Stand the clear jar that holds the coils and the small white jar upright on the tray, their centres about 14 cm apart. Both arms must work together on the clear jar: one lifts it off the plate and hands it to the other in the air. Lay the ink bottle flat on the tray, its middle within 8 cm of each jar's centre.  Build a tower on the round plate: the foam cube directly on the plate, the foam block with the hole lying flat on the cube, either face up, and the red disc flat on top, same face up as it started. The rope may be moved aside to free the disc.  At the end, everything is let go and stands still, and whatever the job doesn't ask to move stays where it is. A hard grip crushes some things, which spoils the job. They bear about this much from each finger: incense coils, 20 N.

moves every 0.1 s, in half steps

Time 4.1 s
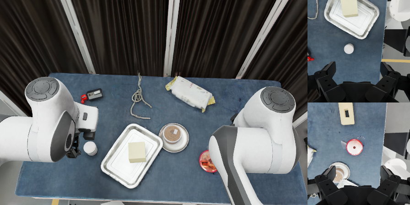C563 R564703312499600502498502400085e562619193 L441703316499600500497500400085e437619198

R492516509498500509500 L516520504
R484534518496500516500 L531542507500498500500
R469568540497498530500 L563580514500494500500
R457588553499498540500 L579600520500494500500
R449604562502500548500 L589610524501494499500
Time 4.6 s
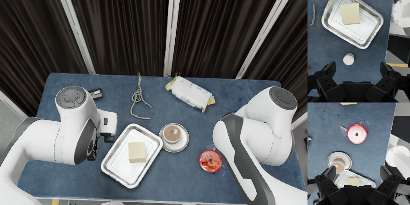C563 R558715318479598500498499400085e566615204 L451717318498600500500500400085e437617205

R449606565502500551500 L586610524501492499500
R446606565502500551500 L586608521500492497500
R447606568501500552500 L589610521500494497500
R445606572502500551500 L586606524501494499500
R445606572504500552500 L582602523500494500500
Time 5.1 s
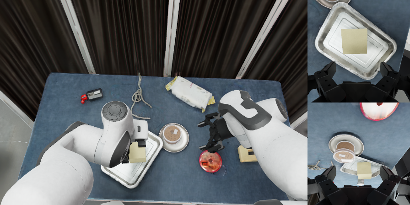C563 R544743333438579500498499400085e566614246 L474745322500600500506500400085e443612234

R451596566502500548500 L562574518500494500500
R458588561502500545500 L543552515
R472560545501498531500 L513518509
R479540532502500521500 L503504503
R489510515502500507500
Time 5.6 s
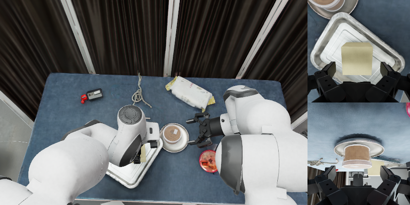C563 R535763345416554500499499400085e561631281 L483757325500600500508500400085e447614250

R495500506
hold
hold
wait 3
R487518499 L499518501
R473536500 L500536503
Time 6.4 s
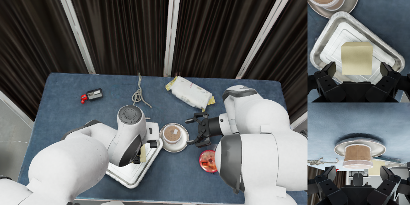C563 R532765345416554500499500400085e560633282 L483759325500600499508499400085e447615251

R453552501 L500554506
R446554505 L500556506
R454538506 L500540506
R465524506 L500528506
R479512505 L502518504
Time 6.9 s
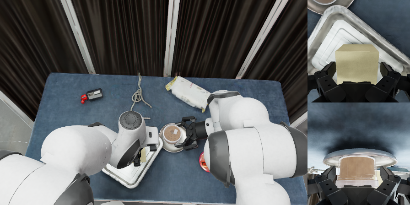C563 R521775345416554500499499400085e556638287 L483769325500600499508499400085e448618262

R483508504 L501518501
R490506502 L501510501
R496504502 L503504503
hold
hold
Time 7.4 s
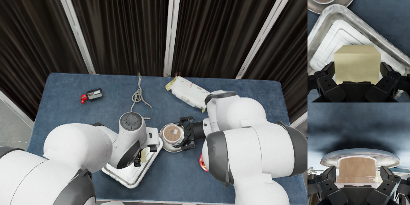C563 R520775345416554500499500400085e556639287 L483771326500600499508499400085e448619264

hold
hold
hold
hold
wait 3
R500500500499500501460 L500500500500502500460
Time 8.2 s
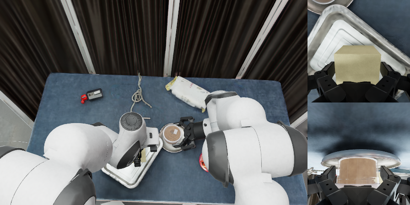C563 R520776346416553501499500400083e556639288 L483771326500600500508500400084e449619265

R500498500499500501460 L500500500500502500460
R500498500500500500460 L499498501500500500460
R500500500500500500460 L499498501500500500460
R500498500500500500460 L499498499500500500460
R500498500500500500460 L499498499500500500460
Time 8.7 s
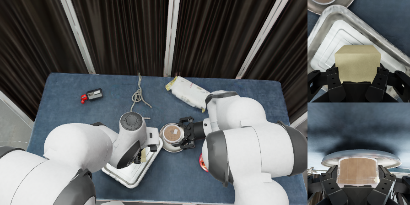C563 R520776346415553501499500400075e556638287 L483771326500600500508500400058e448619264

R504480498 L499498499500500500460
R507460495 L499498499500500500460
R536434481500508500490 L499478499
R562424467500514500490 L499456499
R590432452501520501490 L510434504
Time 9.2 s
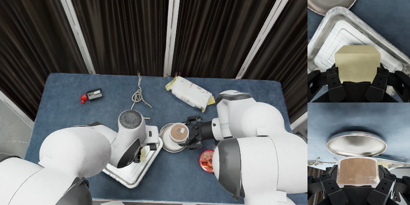C563 R529763342416554507492500400075e560629277 L483765326500600500508500400058e448617260

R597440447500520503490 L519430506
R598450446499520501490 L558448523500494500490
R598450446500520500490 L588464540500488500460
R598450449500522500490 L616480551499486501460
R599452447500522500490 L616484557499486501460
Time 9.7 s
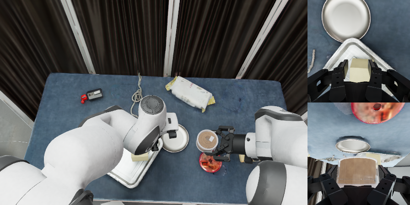C563 R552751331419554522474500404075e570618259 L499754332501600500515500401039e450617257

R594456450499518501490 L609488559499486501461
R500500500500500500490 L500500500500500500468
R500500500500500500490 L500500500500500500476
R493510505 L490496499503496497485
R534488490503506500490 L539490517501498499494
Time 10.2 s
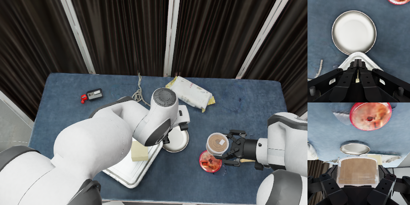C563 R563748326421554529466500406075e572616253 L511752338501600500519500402001e453619263

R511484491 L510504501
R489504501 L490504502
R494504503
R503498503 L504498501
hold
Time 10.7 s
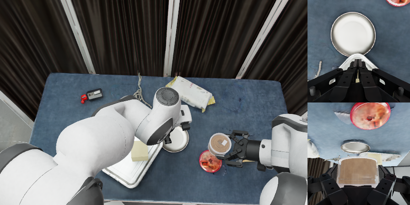C563 R563747326421554529466500406075e573616251 L511752338501600500520500402001e453619264

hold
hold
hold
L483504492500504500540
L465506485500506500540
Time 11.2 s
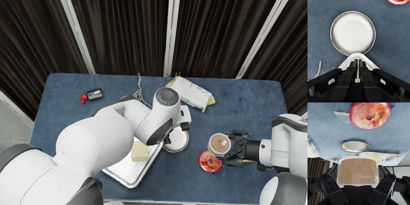C563 R563747326421554528467500406075e573616251 L510753338500600500519500402003e453619264

L431510472500508500540
L415512463500512500540
L407514459500512500540
L413514462501512499540
L436510472501510499540
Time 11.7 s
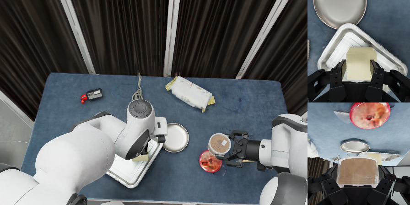C563 R563747325420554528467500406075e573616251 L490756330499600500509500400046e448615254

L457506479500506500539
L485502492500504500530
L497498497500502500521
L499498501500500497513
hold
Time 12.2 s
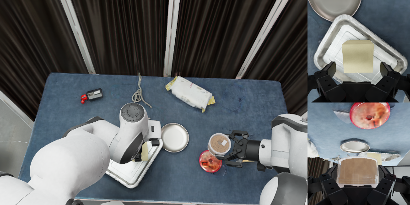C563 R563747325420554528467500406075e573616251 L484757327500600500507500400085e447615252

hold
hold
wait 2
L503518500500498500500
L507536501
L507554501
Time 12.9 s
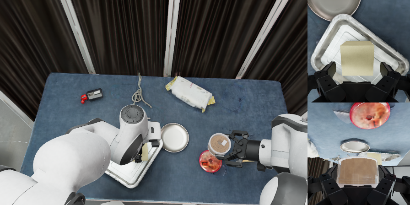C563 R563747325421554528467500406075e573616251 L485761327500600500507500400085e448616255

L507556504
L502542504
L502530504
L500520503
L500516503
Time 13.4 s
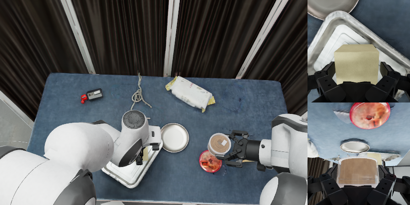C563 R563747325421554528467500406075e573616251 L485770327500600500507500400085e449619264

L500510503
L502504504
hold
hold
hold
hold
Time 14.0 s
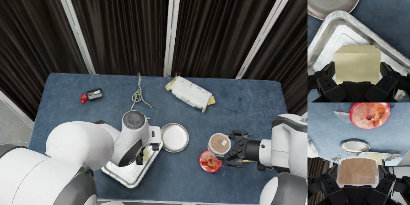C563 R563747325421554528467500406075e573616251 L485771327500600500507500400085e449620266

hold
hold
hold
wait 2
L500500500500498500460
L500500500500498500460
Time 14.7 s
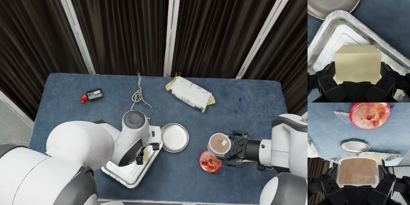C563 R563747325421554528467500406075e573616251 L485771327500600500508500400077e449620266

L500498500500500500460
L500498500500500500460
L500498500500500500460
L499498499500500500460
L499476499500500500460
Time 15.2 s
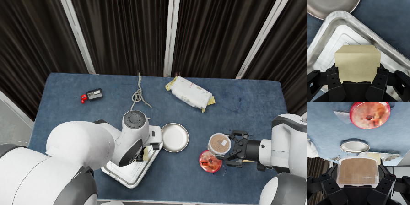C563 R563747325421554528467500406075e573616251 L485770328500600500508500400058e449619265

L500454497500500500460
L510436501
L517436505499498501490
L556460524500492500490
L588478543500488500490
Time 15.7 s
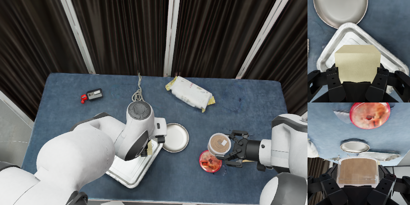C563 R563747325421554528467500406075e573616251 L492757331500600501512501401058e449617257

L617498553499486499490
L617504558497484500490
L606508556499486501490
L599512549500488503490
L561532531501492501490
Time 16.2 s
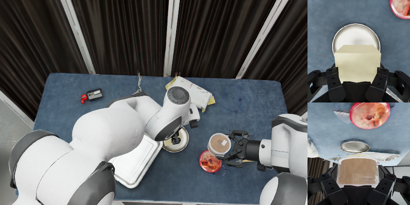C563 R563747325421554528467500406075e573616251 L520759343500600500523500403058e458625273

L528548520
L502550507
L503540506
L503524503
L501518501
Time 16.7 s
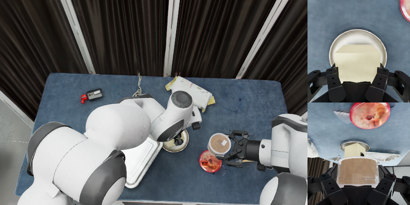C563 R563747325421554528467500406075e573616251 L522769344500600500524500403058e461631279

L501510501
L503504503
hold
hold
hold
hold
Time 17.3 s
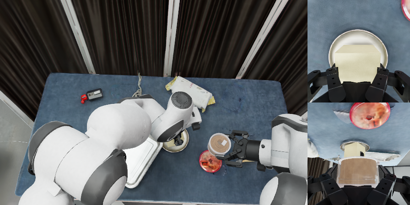C563 R563747325421554528467500406075e573616251 L522770345500600500524500403058e462631280

L501500501500498500527
R500500500497500500490 L500500500500498500527
L500500500500500500527
L500498500500500500521
L500476500500500500513
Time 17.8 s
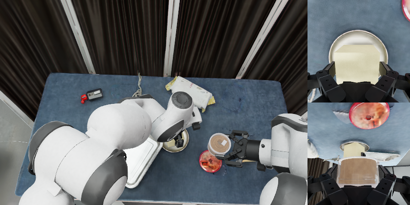C563 R563747325421554528467499406075e573616251 L522770345500600501525501403083e461631280

L500454500
R484498496500496500490 L485442505
R466494493500490500490 L471448508
R431488486501476501490 L434476531
R413484483499470501490 L409492547499498499500
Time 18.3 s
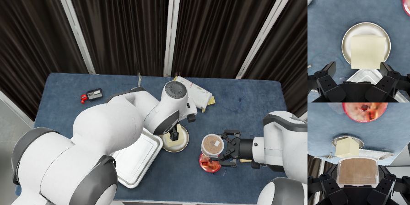C563 R553745323418553519478500402075e571615250 L513759350499600501525501403085e457626275

R406484482499468501490 L387502559
R413484483500470500490 L387502559499498499500
R439488487500478500490 L391502558
R461490492499486501490 L392502559499498499500
R487496496499494501490 L392504562
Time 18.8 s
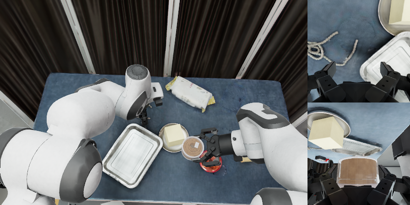C563 R536742320415553501498500400075e568615249 L483760366500600500527500404085e448627279

R497498497 L392504562499498499500
L392504562
L391504560499498499500
L391504560
L392502562500498500500
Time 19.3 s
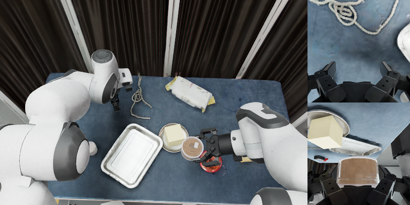C563 R536742320415553501499499400075e567615249 L453761382500600500529501404085e439632286

L393502565500496500500
L393504565
L408506554
L423504546499498499500
L462516524
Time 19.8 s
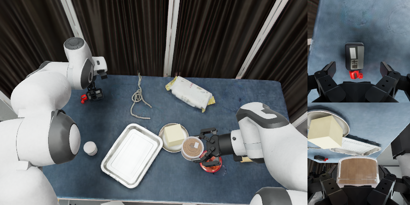C563 R536742320415553501499499400075e567615249 L429763396499600501531501405085e431639293

L484528512
L501524501
L500506503
L500492500
L501494499
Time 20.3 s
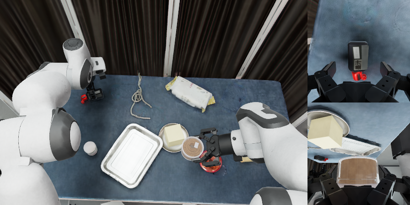C563 R536742320415553501499499400075e567615249 L428766397499600500532501405085e431642296

hold
hold
hold
L500522500499502499485
L497544503499504499485
L497556506500502500488
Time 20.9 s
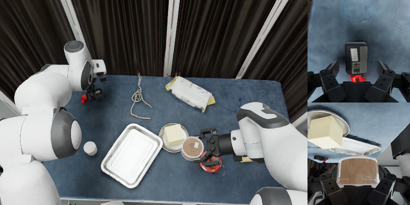C563 R536742320415553501499499400075e567615249 L428772397500600499530499405071e430644297

L496548507
L500526503
L500518503
L499510504
L497506503
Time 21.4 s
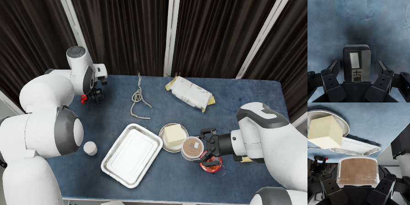C563 R536742320415553501499499400075e567615249 L428778397500600499530499405070e430648300

hold
hold
hold
L500500500500500500460
L501498501500500500460
L501498501500500500460
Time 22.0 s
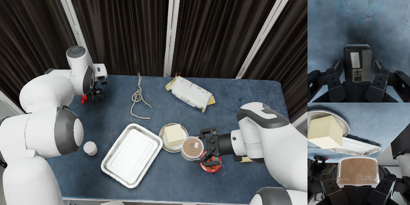C563 R536742320415553501499499400075e567615249 L428778397500600500530500405054e430648300

L500498500500500500460
L500500500500500500460
L499500499500500500460
L499476499500500500460
L499452499500500500460
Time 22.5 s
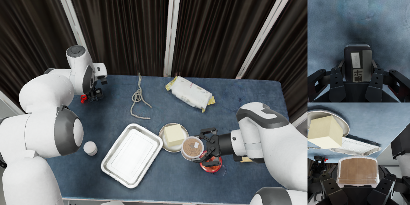C563 R536742320415553501499499400075e567615249 L428775398500600500530500405045e430647299

L512442481499508499490
L525452463499516499490
L550482427501530499490
L562492405501540499490
L575496385501546499490
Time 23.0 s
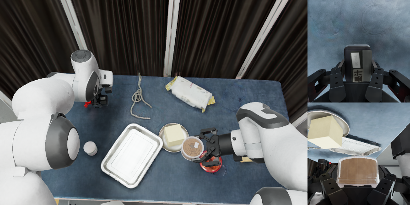C563 R536742320415553501499499400075e567615249 L437768385500600499509499400045e432636290

L574492386501548499490
L574492386503548500490
L574492383501546499490
L574492386503546500490
L575492387501548499490
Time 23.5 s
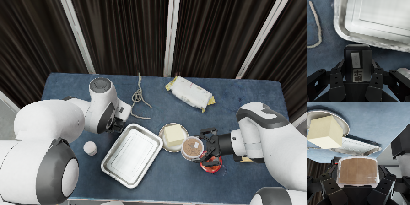C563 R536742320415553501499499400075e567615249 L459766352500600499461499408045e438622272

L575494387501548499490
L574492386501548499490
L569494395501544499490
L565498402501540499490
L544522440501526499490
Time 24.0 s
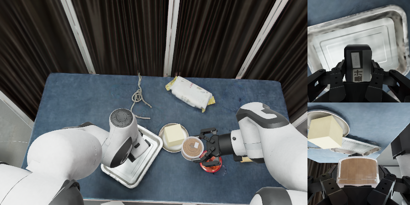C563 R536742320415553501499499400075e567615249 L477766324500600499427499431045e445616259

L523542469501512499490
L504552496
L502548504
L502530507
L503520506
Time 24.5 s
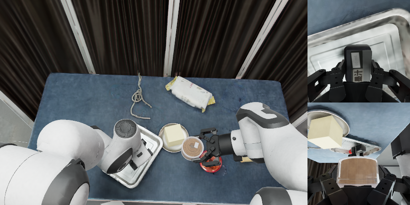C563 R536742320415553501499499400075e567615249 L478776321500600499425500434045e445620268

L502508504
L499502504
hold
hold
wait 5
L501502501500500500540
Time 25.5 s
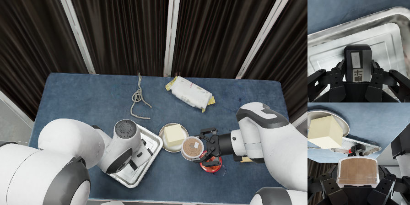C563 R536742320415553501499499400075e567615249 L478777322500600500425500434045e445621269

L501500501500500500540
L501500501500500500540
L501498501500500500533
L506474500499498499525
L513450498499494499516
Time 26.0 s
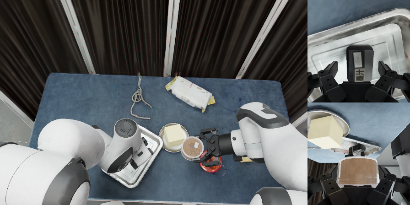C563 R536742320415553501499499400075e567615249 L479776322501600500426500433077e445621269

L545420495493478493507
L576408491488462489500
L607406489484454482500
L612408493485450481500
L613412492489446479500
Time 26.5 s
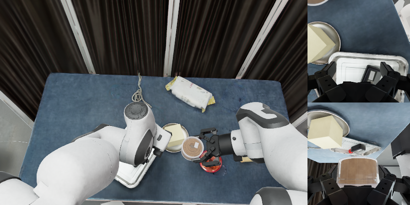C563 R536742320415553501499499400075e567615249 L502751322516599493458500409084e449614248

L614414490490446478500
L604418489495450479500
L596426490496456480500
L566448493497468486500
L545466495498478490500
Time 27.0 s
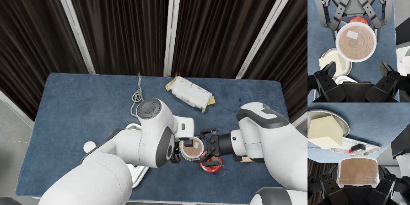C563 R536742320415553501499499400075e567615249 L525734320533595498494500400084e451613237

L517488499498490496500
L507496498
L501500496
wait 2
L515514498
L534526498
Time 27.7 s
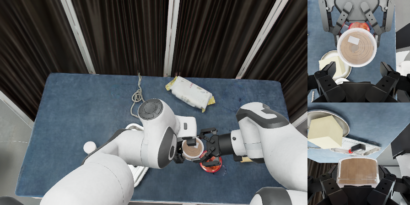C563 R536742320415553501499499400075e567615249 L528734320534594499498499400084e452613238

L544526502
L541516505
L528504501
L524504500
L511502499
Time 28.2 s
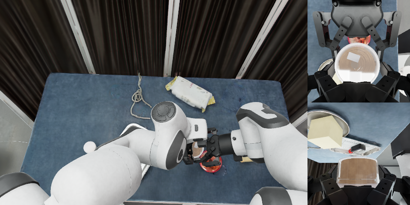C563 R536742320415553500499499400075e568615249 L536737320534594499498499400084e453614247

L504502501
hold
hold
L500498500501500501460
L500498500501500501460
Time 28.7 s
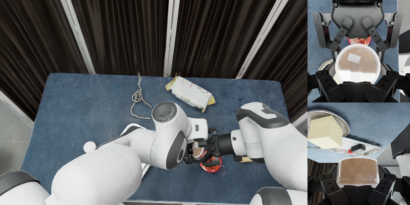C563 R536742320415553501499499400075e568615249 L536737321534594499498500400081e453614247

L501498499500500500460
L501500499500500500460
L501498499500500500460
L501498499500500500460
hold
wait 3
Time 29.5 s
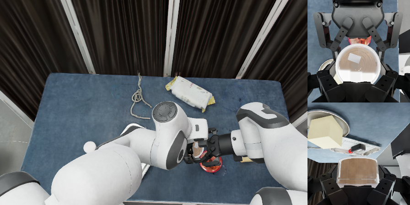C563 R536742320415553501499499400075e568615249 L536737320534594499498500400080e453614247

R499500501500500500514
R499500501501500499510
R499500501501500499510
R500500500501500499506
R524504497 L494500503
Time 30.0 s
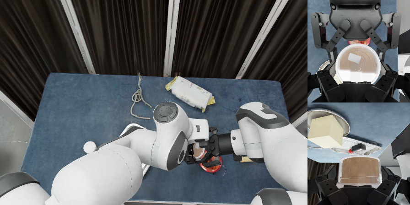C563 R536742320415553501498499400085e568615249 L537737320534594499499500400080e453614246

R548506498 L496500502
R591514501501498487500 L478504504
R612522505499496477500 L456506506500498500490
R624532510498494460500 L419522518500490500490
R622542508499494450500 L402532527500486500490
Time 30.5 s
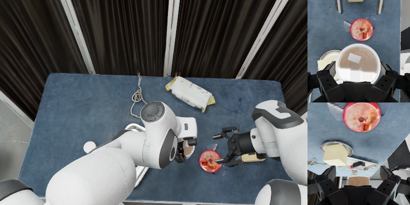C563 R558746321425566500500500400085e570615250 L528738322534594500502499400080e452614244

R624550513500494441500 L391544536500484500490
R619550511501494439500 L391546539501482499490
R621550513501494436500 L394548539501482499490
R619554511500494435500 L393552538501482501490
R608550509502494442500 L411558533501484501490
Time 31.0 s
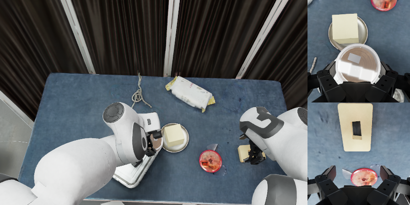C563 R593761326477597499505500400085e570616253 L497752332533594506520499402080e448615251

R595542508502494450500 L428564529501488499490
R568526505501496466500 L468570514501494499490
R545518504500498476500 L490568508
R517506502499498489500 L507552504
R508504500 L503538503
